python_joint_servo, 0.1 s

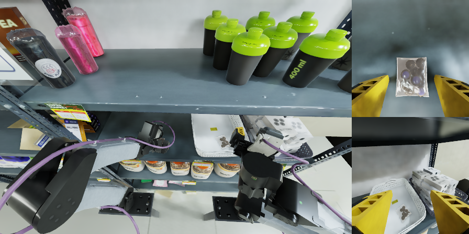R joints 60 15 24 -24 82 18, 187 -232 257, 93 -37 -4, -37 -93 -6, 69. L joints -21 78 25 -4 -5 -8, 274 142 13, 53 -10 -84, -19 -98 0, 84. Camera -56 12 625, 65 5 -76, 5 -100 -2
right.servo_j([1.055, 0.253, 0.416, -0.425, 1.432, 0.320])
right.gripper.move(0.069)
left.servo_j([-0.363, 1.368, 0.428, -0.066, -0.095, -0.138])
left.gripper.move(0.084)

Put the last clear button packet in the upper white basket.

right.gripper.move(0.070)
left.servo_j([-0.365, 1.434, 0.416, 0.025, -0.097, -0.132])
